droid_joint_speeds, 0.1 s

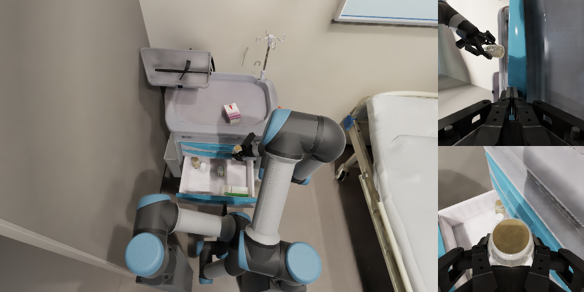R joints -191 -46 124 -185 -49 -65, 576 -65 -49, 35 60 -72, 86 -50 0, 48. L joints -266 36 78 -198 36 -8, 356 -19 -302, 81 0 58, 58 -1 -81, 1. Camera -119 31 1008, 57 0 -82, 4 -100 3

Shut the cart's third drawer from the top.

[0.00, 0.00, 0.00, 0.00, 0.00, 0.00, 0.90, 0.20, -0.10, 0.05, 0.31, 0.04, -0.33, 1.00]
